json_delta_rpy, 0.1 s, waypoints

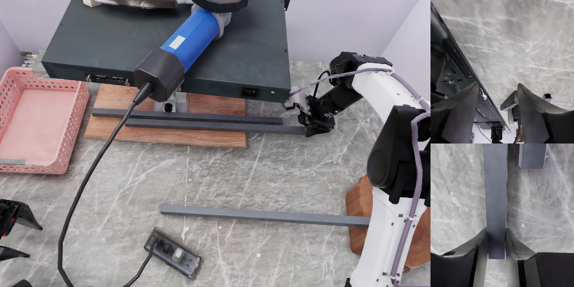R 458 -293 29, 4 42 -91, 100 -1 4, 18. L 131 328 102, -3 -9 -100, 99 -16 -1, 47. Camera 2 -3 700, 51 -4 -86, 1 -100 6

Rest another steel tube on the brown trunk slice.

{"right": {"position": {"x": -35.7, "y": -36.8, "z": 46.1}, "rotation": {"roll": 0.0, "pitch": -1.2, "yaw": 0.3}, "grip": 0.00}, "left": {"position": {"x": -0.7, "y": -0.3, "z": 0.1}, "rotation": {"roll": 0.0, "pitch": 0.0, "yaw": 0.3}, "grip": 0.55}}
